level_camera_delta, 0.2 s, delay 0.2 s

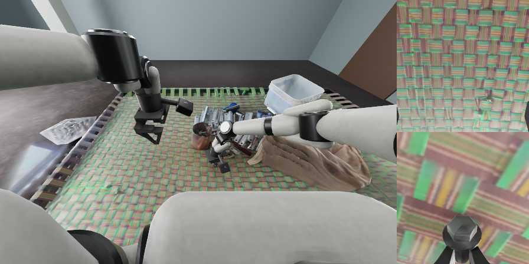R 92 617 362, 0 100 0, -93 0 -36, 10. L -123 285 281, -1 100 -2, 0 -2 -100, 89. Base. Camera 633, 0 72 69, 100 -1 0

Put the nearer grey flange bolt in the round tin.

R491461487496518502490 L500500500500500500500 B500500500
